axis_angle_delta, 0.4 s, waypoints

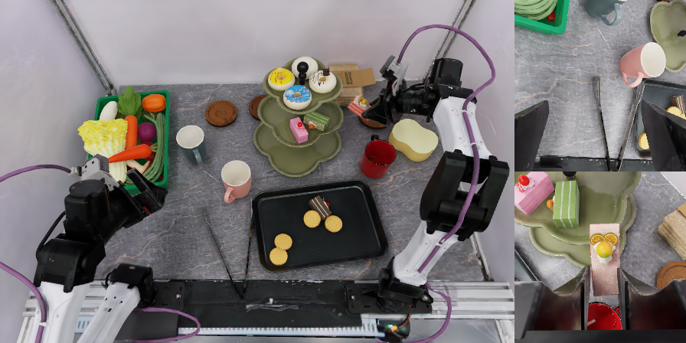R 441 -277 215, 49 77 -40, 85 -53 1, 25. L 176 267 230, 83 -8 -55, 22 -87 45, 92. Camera -167 -26 940, 50 5 -86, 2 -100 -5

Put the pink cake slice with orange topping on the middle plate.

right position: 0.1 1.9 -0.7; rotation: 0.74 0.34 0.58 3.1; gripper: 1.0
left position: 0.0 0.0 0.0; rotation: 0.83 -0.55 0.05 0.2
